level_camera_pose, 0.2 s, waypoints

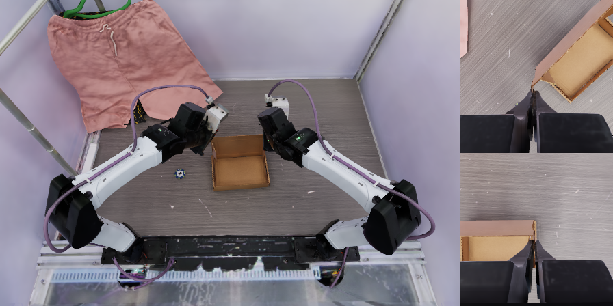R 121 764 487, -5 67 74, 100 0 7, 0. L -85 763 477, 40 72 57, 74 12 -66, 0. Camera 944, -1 87 50, 100 1 0
R530691372495567574600500507000 L479691369540572557574512434000

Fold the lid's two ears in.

R530691371495568573600500507000 L479691369536572560580510440000
